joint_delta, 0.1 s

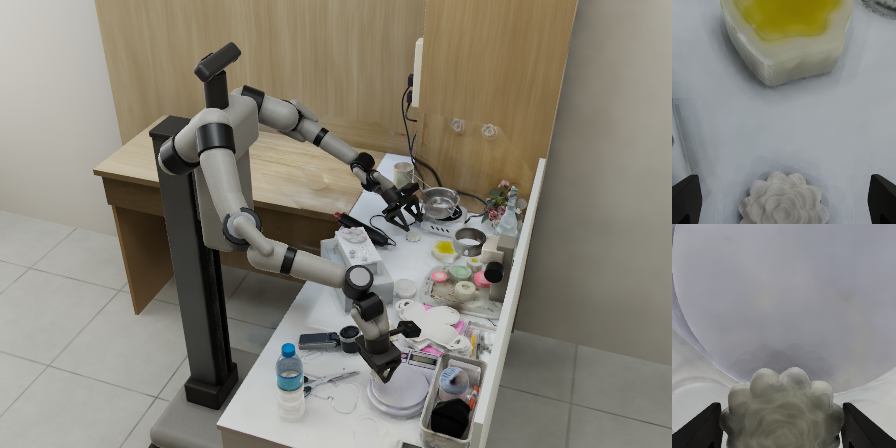R joints -40 33 -35 -64 -14 44 -63, 547 -316 91, 8 7 -99, 78 -63 2, 48. L joints 22 67 4 -109 45 11 -16, 439 362 57, 75 -28 -60, -36 -93 -1, 67. Camera 863 -1439 1310, -29 77 -56, 93 36 0

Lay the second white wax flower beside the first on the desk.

R500500500500500500500494 L501502499495502509508501
